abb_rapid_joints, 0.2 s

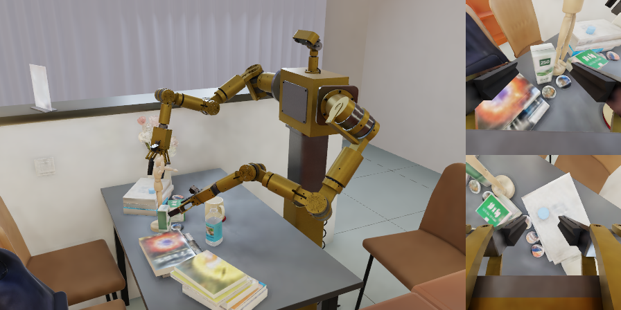R joints -29 87 95 -49 3 94 -25, 650 -172 161, 25 18 -95, 58 -82 0, 59. L joints 52 70 -45 -86 -24 48 -17, 628 146 133, 61 -56 -56, -68 -74 0, 90. Camera 936 1679 934, -32 -88 -34, -94 34 0
T_ROB_R: MoveAbsJ [-29.3,87.2,95.4,-48.6,2.9,93.7,-24.9], vmax, fine, tool0;
T_ROB_R: g_MoveTo 59.1;
T_ROB_L: MoveAbsJ [52.3,70.1,-45.3,-85.7,-24.1,47.7,-17.0], vmax, fine, tool0;
T_ROB_L: g_MoveTo 89.8;

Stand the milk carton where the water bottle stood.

T_ROB_R: g_MoveTo 60.2;
T_ROB_L: MoveAbsJ [52.3,70.1,-45.3,-85.7,-24.1,47.7,-17.1], vmax, fine, tool0;
T_ROB_L: g_MoveTo 90.7;
